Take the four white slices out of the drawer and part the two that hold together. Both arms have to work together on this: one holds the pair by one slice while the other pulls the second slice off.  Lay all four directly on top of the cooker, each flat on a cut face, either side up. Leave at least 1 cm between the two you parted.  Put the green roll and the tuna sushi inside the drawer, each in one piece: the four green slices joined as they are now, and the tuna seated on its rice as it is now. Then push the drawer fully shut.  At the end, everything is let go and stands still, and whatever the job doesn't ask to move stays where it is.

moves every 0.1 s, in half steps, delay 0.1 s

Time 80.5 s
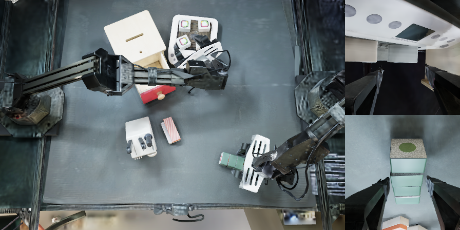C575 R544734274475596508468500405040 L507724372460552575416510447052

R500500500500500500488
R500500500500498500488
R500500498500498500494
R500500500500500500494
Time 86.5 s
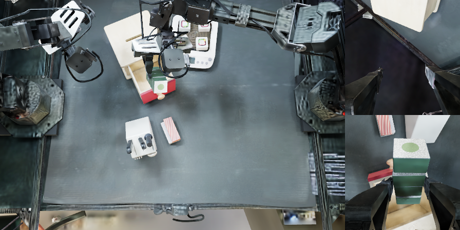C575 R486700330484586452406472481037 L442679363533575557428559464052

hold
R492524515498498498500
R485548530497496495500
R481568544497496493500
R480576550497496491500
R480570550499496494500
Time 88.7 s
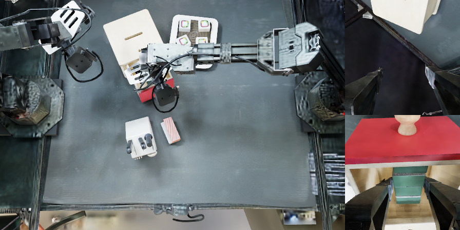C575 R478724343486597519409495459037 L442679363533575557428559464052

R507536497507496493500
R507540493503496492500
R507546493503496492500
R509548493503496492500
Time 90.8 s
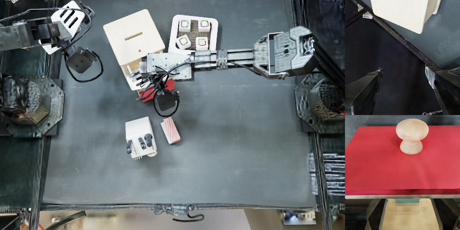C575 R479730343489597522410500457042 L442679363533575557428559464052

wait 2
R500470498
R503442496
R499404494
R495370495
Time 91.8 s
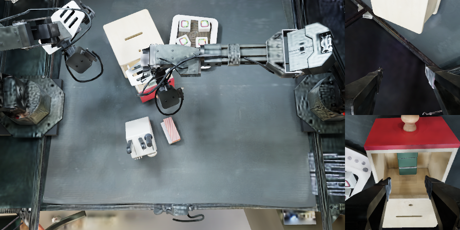C575 R483709334487597522409497458042 L442679363533575557428559464052

R535476416498496516500
R526482447498498512500
R524494449496498512500
R528508446496500512500
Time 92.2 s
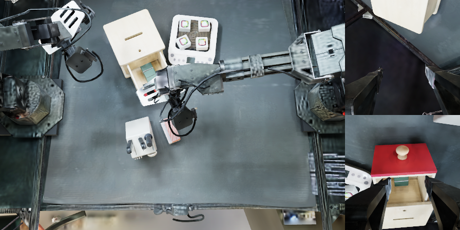C575 R488708322480596520410491457042 L442679363533575557428559464052

R532514432498500514500
R523504443498498512500
R520514446499496510500
R524526449499500510500
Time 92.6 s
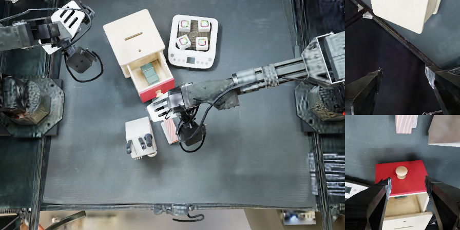C575 R492711312475595519411485456042 L442679363533575557428559464052

R526536447499500510500
R521524453497498510500
R518520458497496508500
R515516468499498508500
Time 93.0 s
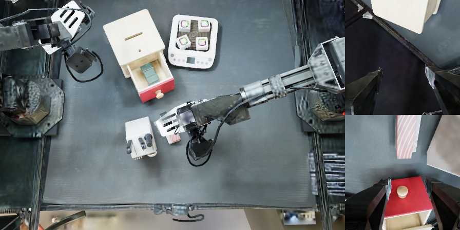C575 R496718304471594518412481456042 L442679363533575557428559464052

R514516472499500508500
R512514472499500506500
R510508475
R509506481
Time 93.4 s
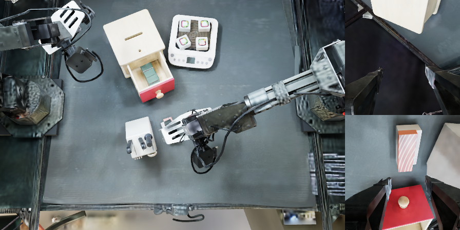C575 R498721301468593518412478457042 L442679363533575557428559464052

R509508483497498504500
R508508485
R506506485
R508506485499500504500
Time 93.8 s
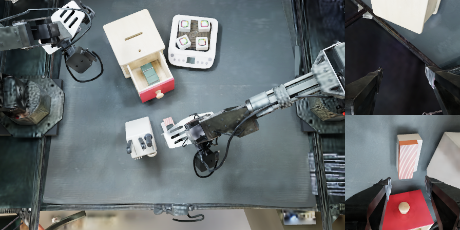C575 R499723298467593517413477456042 L442679363533575557428559464052

R506502489
R503500492
R503498496
R502498498
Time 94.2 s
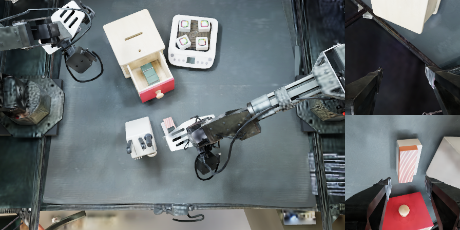C575 R499724297466593517413476456042 L442679363533575557428559464052

R503496496
R503496496
R503496496
hold
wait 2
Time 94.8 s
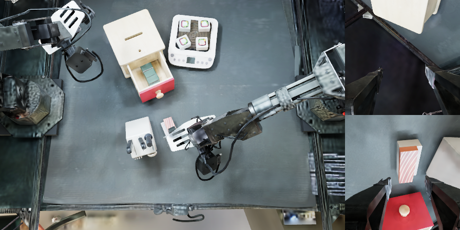C575 R500723297466592517413476456042 L442679363533575557428559464052

hold
hold
R487518508494504497512
R477538517489510494512
R477538517491508495507
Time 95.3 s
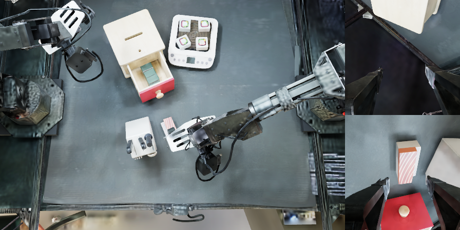C575 R499725296467593514413475458053 L442679363533575557428559464052

R479540521494508497500
R480540513
R480542509498502498500
R484530510
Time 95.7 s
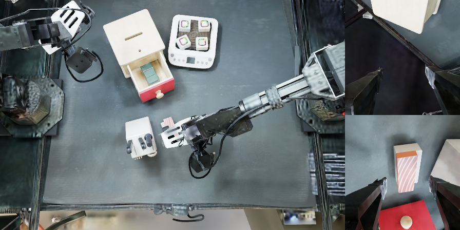C575 R497730298468594513411475461053 L442679363533575557428559464052

R486528512
R488526512
R488526510
R488526510
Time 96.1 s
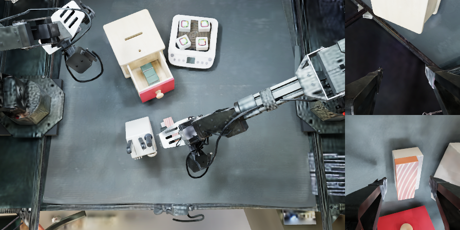C575 R496733298468594513411475461053 L442679363533575557428559464052

R488526512
R488526512
R490522511
R490516511
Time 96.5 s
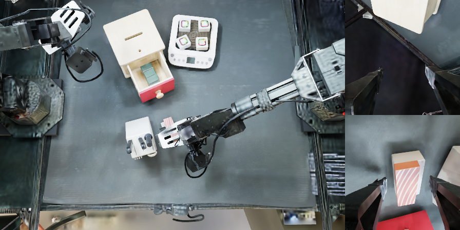C575 R495736299469594512411475461053 L442679363533575557428559464052

R492512511
R493510509
R493508509
R495510509
R497508510
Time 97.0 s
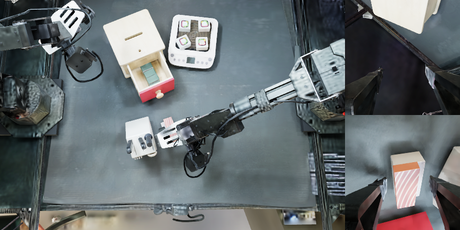C575 R494737299469594513411476462053 L442679363533575557428559464052

R497504504
hold
hold
hold
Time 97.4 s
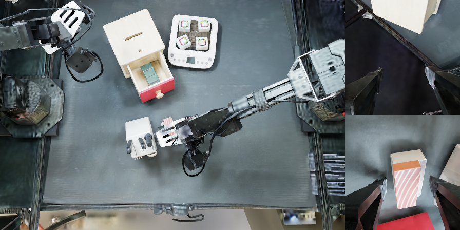C575 R494738300469594513411476462053 L442679363533575557428559464052

hold
R500500500500500500495
R500500500500500500495
R500500500500500500490
R500500500500500500490
R500500500500500500490
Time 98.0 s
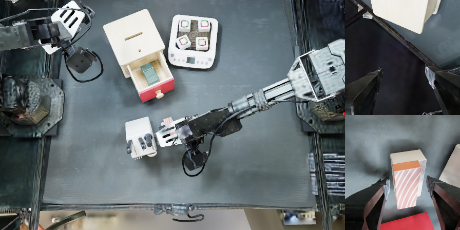C575 R494738300469594513411476462042 L442679363533575557428559464052

R500500500498500500490
R500500500500500500490
R500500500500500500490
R500500500500500500495
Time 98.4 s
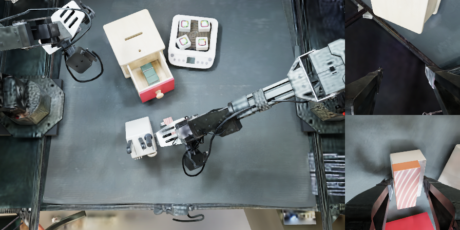C575 R494738300469594513411476462037 L442679363533575557428559464052

R500500500500500500495
R507464497500500500495
R511430494500500500505
R502396512500498500500
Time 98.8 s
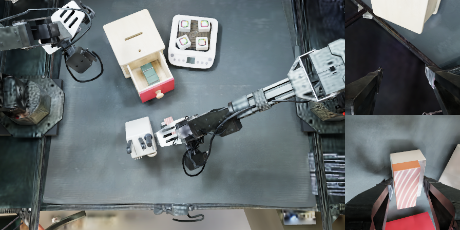C575 R495735301471595514410478463036 L442679363533575557428559464052

R489378531500498500500
R478378551500500498500
R474380567501502496500
R471384574501500496500
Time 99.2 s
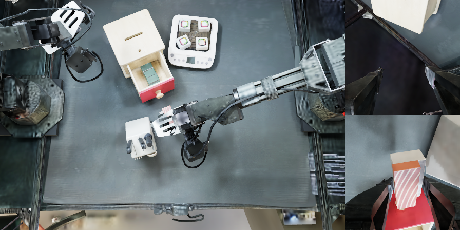C575 R493720306473595514410481461036 L442679363533575557428559464052

R470388576503500496500
R470414576503500496500
R473442575503500494500
R476468569501498492500
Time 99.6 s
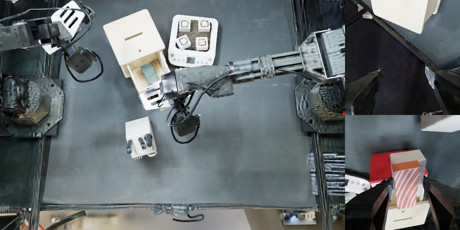C575 R487702321477596516410485460036 L442679363533575557428559464052

R474492569501498492500
R474508565501498492500
R477516557501498492500
R483512546
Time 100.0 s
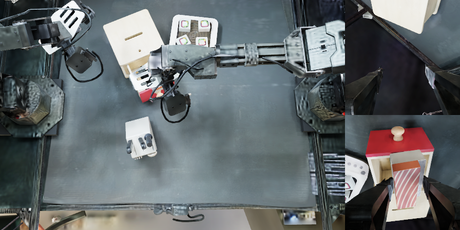C575 R482703333481597517410490458036 L442679363533575557428559464052

R487512532502500498500
R490514525
R491514517500498498500
R493510517
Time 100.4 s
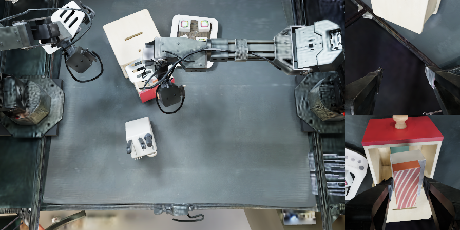C575 R480706338483597517410491458036 L442679363533575557428559464052

R494508515
R494508513
R494506511502498498500
R496506512
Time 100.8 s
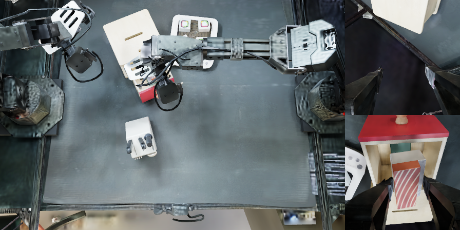C575 R479709340484597518410492458036 L442679363533575557428559464052

R497502510
R499498508
R499496506
R499496504
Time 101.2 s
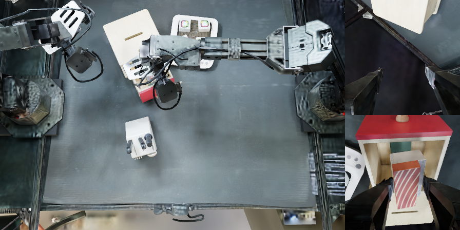C575 R479710341484597518410493458036 L442679363533575557428559464052

R500494502
R500494502
R500496500
R500496500
R500496500
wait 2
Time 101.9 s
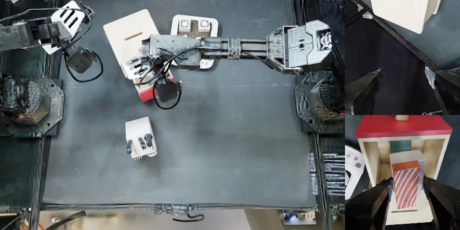C575 R479709341484597518410493457036 L442679363533575557428559464052

hold
R497504504497500504500
R493510509495500509500
R497532510495500507500
R501540506
R502530500
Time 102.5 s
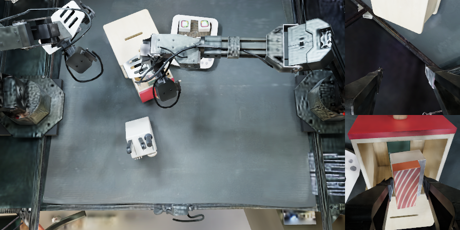C575 R478715343481597516410489457036 L442679363533575557428559464052

R503528496
R503528496
R503526496
R503526496
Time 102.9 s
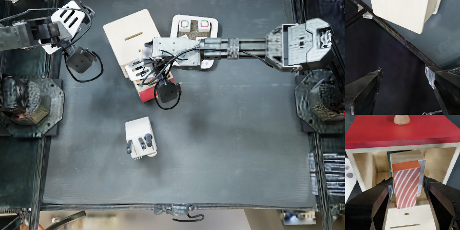C575 R477718343479597516411488457036 L442679363533575557428559464052

R505526497
R505524497
R505526497
R505532497
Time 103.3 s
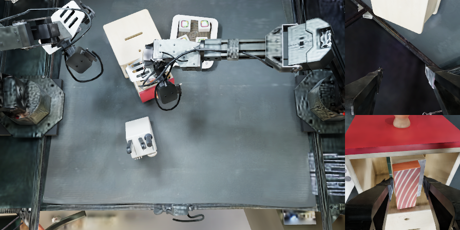C575 R477720342479596516411487456036 L442679363533575557428559464052

R505532497
R505524497
R507520497
R507514497
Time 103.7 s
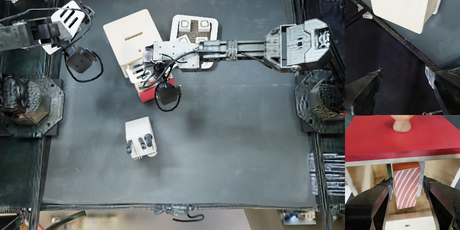C575 R477722342479596516411487456036 L442679363533575557428559464052

R507516497
R507514497
R505514497
R503510496
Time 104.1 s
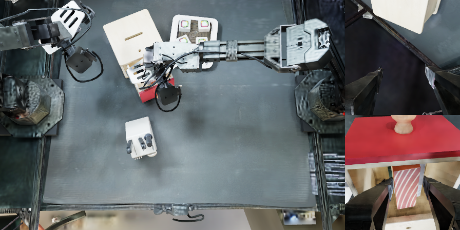C575 R477723342479597516411488457036 L442679363533575557428559464052

R503508496
R502504498
hold
hold
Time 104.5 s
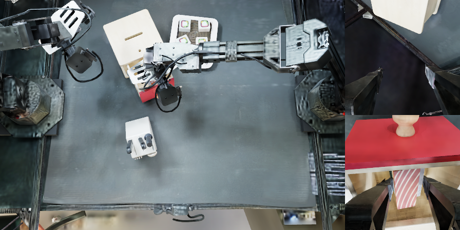C575 R478724342480597516410488457036 L442679363533575557428559464052

hold
R500500498500500500514
R500500498500500500506
hold
hold
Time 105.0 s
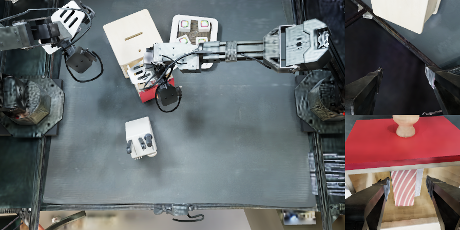C575 R478724342480597516410488457043 L442679363533575557428559464052

hold
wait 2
R502476502
R504454503
R502410502
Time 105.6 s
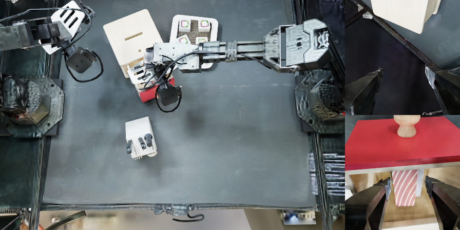C575 R479724342482597516410490458043 L442679363533575557428559464052

R496368501
R494390501501500506500
R496434501
R496466501
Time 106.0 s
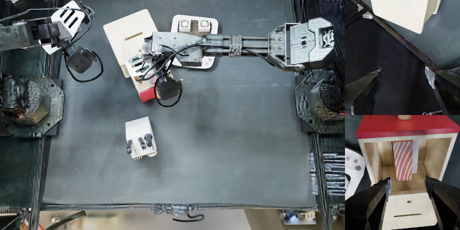C575 R479711343483597516409491459043 L442679363533575557428559464052

R494472501
R494474501
R494476501
R496478501
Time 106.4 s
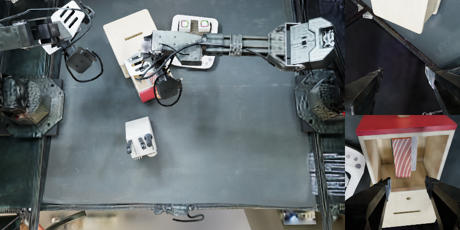C575 R479710343482597516409490459043 L442679363533575557428559464052

R498486500
R498492500
hold
hold
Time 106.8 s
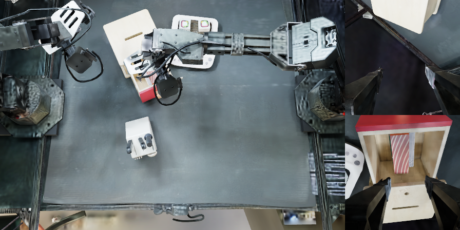C575 R478708343481597516410489458043 L442679363533575557428559464052

hold
R512502473502500498466
R522506445507500495466
R532512422509498493479
R526516433509498493500
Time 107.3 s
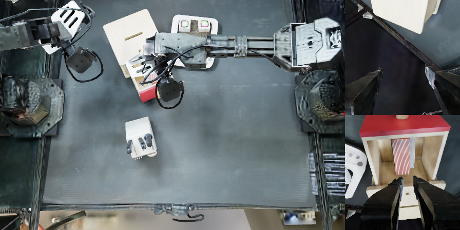C575 R481707337482596519410491458008 L442679363533575557428559464052

R528518437509500493500
R533522440509502491500
R539522431511502492500
R529520444509500493500
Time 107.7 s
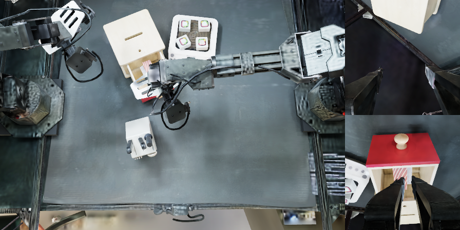C575 R485708326484596525409495458008 L442679363533575557428559464052

R522542459507500495500
R518568474505502495500
R519582483505502495500
R511594496503500494500
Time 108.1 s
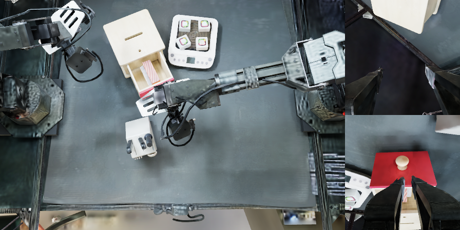C575 R488714320484595527409496458008 L442679363533575557428559464052

R505604507503500492500
R498584530503502492500
R495558544501502492500
R488538565501504492500
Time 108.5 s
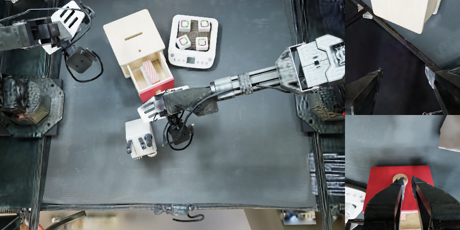C575 R486723321484595528410497457008 L442679363533575557428559464052

R479528576501504494500
R476526577
R476524579
R479526576
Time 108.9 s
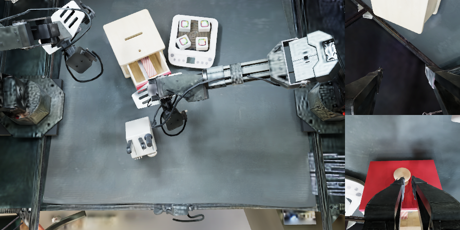C575 R481724332484595528410498457008 L442679363533575557428559464052

R482526566
R487526557
R495526536
R497526532
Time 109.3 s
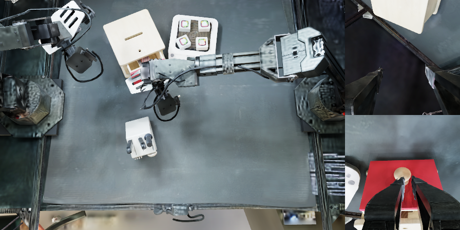C575 R478724341484595528409498458007 L442679363533575557428559464052

R496528528
R498528530
R498526530
R500526526
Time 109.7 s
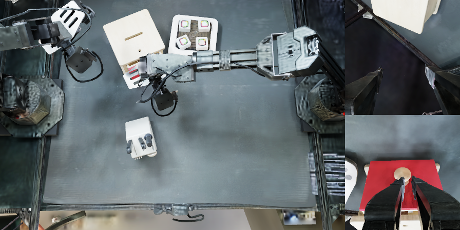C575 R476724344484595528409498458007 L442679363533575557428559464052

R503528521
R501528520
R500526524
R503528523
